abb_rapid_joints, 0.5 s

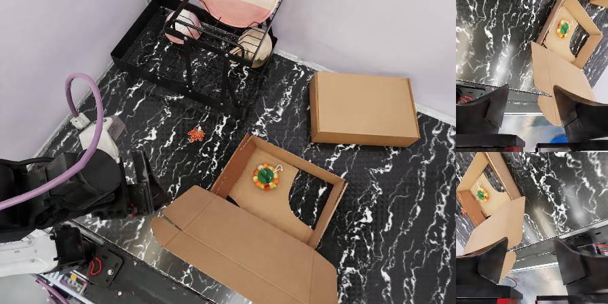R joints -2 44 62 -77 -6 38, 148 -269 215, 54 8 -84, -50 -77 -39, 80. L joints -42 57 68 -70 -14 -69, 173 167 227, 54 -14 -83, 40 -82 40, 79. Camera 146 -20 750, 31 17 -94, 45 -89 -1
T_ROB_R: MoveAbsJ [-1.7,43.6,62.1,-76.7,-5.7,38.0], vmax, fine, tool0;
T_ROB_R: g_MoveTo 79.8;
T_ROB_L: MoveAbsJ [-42.2,57.3,68.3,-70.3,-14.4,-69.2], vmax, fine, tool0;
T_ROB_L: g_MoveTo 78.9;

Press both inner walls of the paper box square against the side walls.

T_ROB_R: MoveAbsJ [-0.1,42.9,61.7,-77.0,-4.2,39.9], vmax, fine, tool0;
T_ROB_R: g_MoveTo 80.4;
T_ROB_L: MoveAbsJ [-43.5,55.9,66.1,-72.2,-16.4,-73.0], vmax, fine, tool0;
T_ROB_L: g_MoveTo 79.6;
